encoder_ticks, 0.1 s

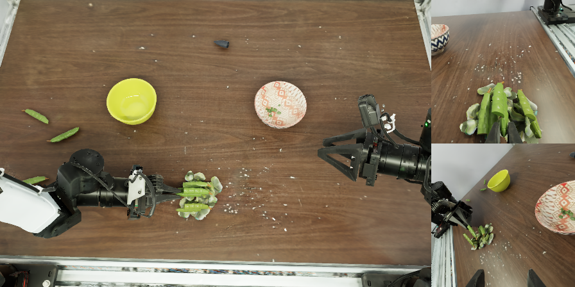R joints 9 72 23 11 -57 3, 251 -218 139, 29 90 -34, 71 -44 -55, 36. L joints -45 109 19 65 39 20, 177 75 50, 6 -94 -33, -100 -4 -6, 6. Camera 31 -19 726, 36 2 -93, 3 -100 -1
2154,2866,2314,2178,1396,2088,36,1538,3291,2269,2788,2494,2281,6

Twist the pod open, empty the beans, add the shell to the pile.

2155,2867,2312,2178,1394,2085,36,1538,3291,2268,2789,2494,2281,4
